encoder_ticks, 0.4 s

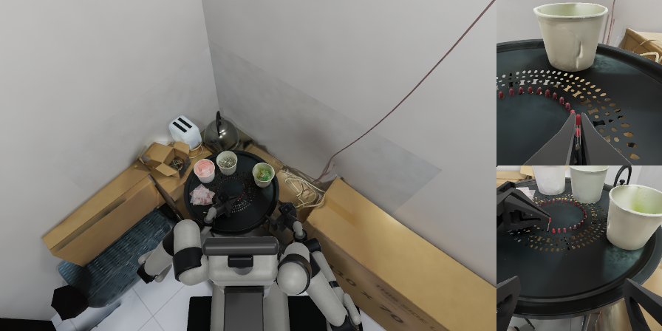R joints 59 51 22 -149 22 8 -27, 309 -122 89, 67 66 -34, 70 -71 1, 89. L joints 11 48 -32 -107 18 -17 -18, 394 53 35, 61 -77 -20, -78 -62 0, 4. Camera -172 -37 1305, 51 3 -86, 1 -100 -2
2715,2630,2294,351,2299,2134,1737,89,2174,2592,1683,836,2255,1859,1844,4

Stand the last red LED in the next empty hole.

2714,2630,2295,354,2300,2136,1737,90,2176,2586,1688,856,2253,1846,1830,2
